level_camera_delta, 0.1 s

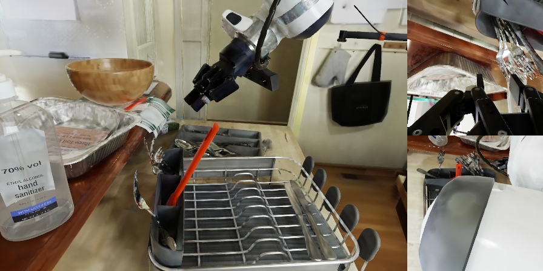R -17 194 552, -69 67 -29, 43 5 -90, 38. Camera 472, 1 45 89, 100 -3 0

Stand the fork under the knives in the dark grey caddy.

R504497498500500500499
